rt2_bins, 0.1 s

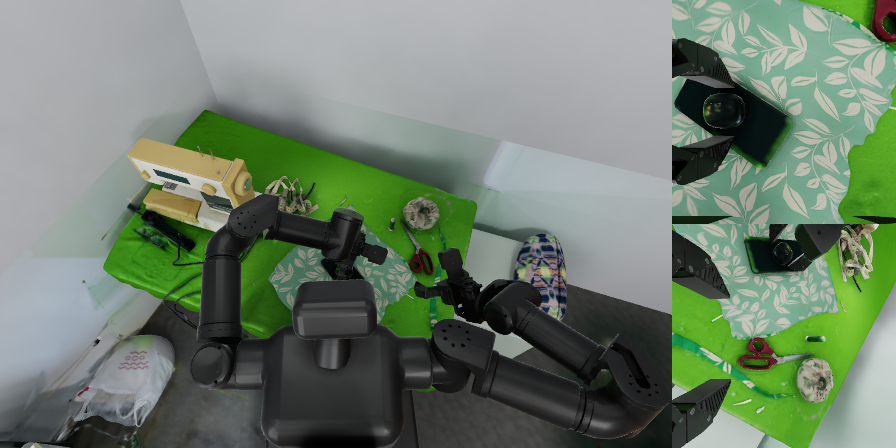R 290 -294 143, 54 20 -82, 34 -94 -1, 99. L 369 -33 35, 4 8 -100, -92 38 0, 65. Camera -150 -22 1275, 49 1 -87, -2 -100 -2

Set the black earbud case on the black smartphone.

0 128 128 128 128 128 128 19 128 128 129 128 128 128 99
